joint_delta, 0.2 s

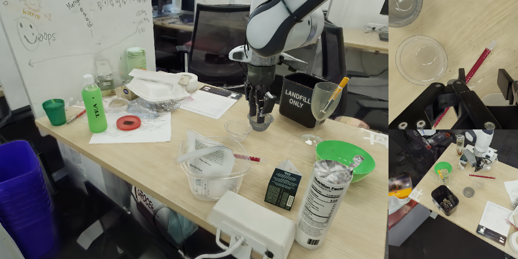R joints -1 38 -5 -100 2 135 -76, 654 -73 144, -4 -4 -100, -93 37 3, 45. Camera 255 512 522, 64 -55 -53, -64 -77 2

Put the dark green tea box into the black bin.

R563430459404495493668515
